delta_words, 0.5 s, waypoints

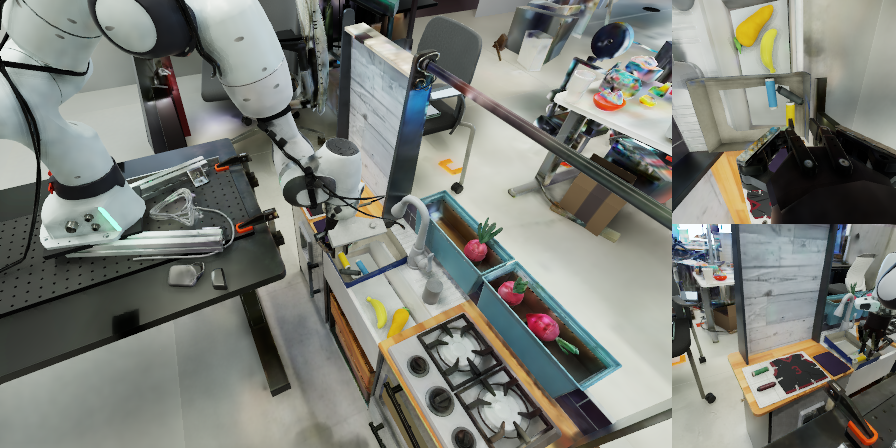R 7 763 595, -2 100 -2, -93 -2 -37, 30. Camera 811, 0 74 68, 100 0 0

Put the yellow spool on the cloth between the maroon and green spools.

R right 12 down 23 away 8 tipaway 1 ccw 1 tipright 1 close 1
